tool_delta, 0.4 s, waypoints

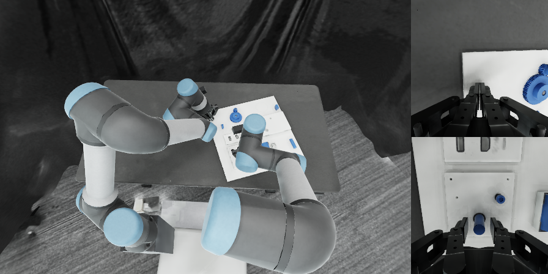R 157 993 414, 0 100 0, 96 0 26, 33. L 8 1018 630, 34 94 7, 90 -35 25, 1. Camera 1046, -2 89 46, 100 2 0

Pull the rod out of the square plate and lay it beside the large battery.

R500500502500500500497 L498499501500499500499
